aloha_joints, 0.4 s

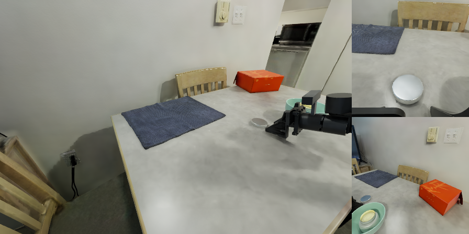R joints 9 117 27 74 0 0, 418 64 13, 95 14 -27, 15 -99 1, 74. Camera 183 636 351, 76 -40 -51, -48 -88 -3
[0.155, 2.044, 0.474, 1.294, 0.006, -0.004, 1.00]

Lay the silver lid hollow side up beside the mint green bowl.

[0.155, 2.145, 0.576, 1.390, 0.005, 0.001, 1.00]
